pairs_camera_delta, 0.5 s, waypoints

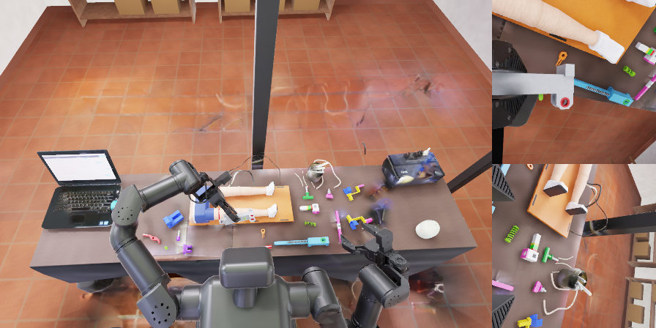R 433 272 1115, -36 -32 88, 91 -35 24, 108. L -45 243 1205, 58 69 43, 24 35 -90, 27. Camera 1339, 0 -54 -84

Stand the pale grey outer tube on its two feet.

L: position x=+3 y=-27 z=-13 rotation rx=-1.0 ry=+0.1 rz=-1.8 grip=-11
